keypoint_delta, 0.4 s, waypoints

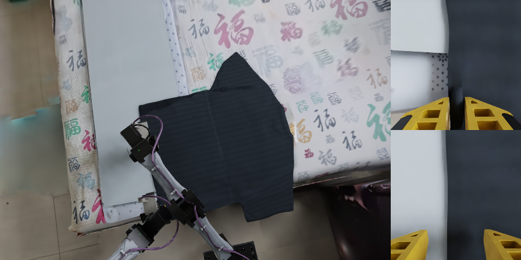R -206 1160 201, -10 95 30, 97 2 25, 45. L -141 1166 -71, 12 91 40, 94 -23 23, 9. Camera 1200, 1 98 22, 100 -1 0

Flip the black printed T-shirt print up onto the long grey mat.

R498498499499499500499500500 L500498501497501497514498502
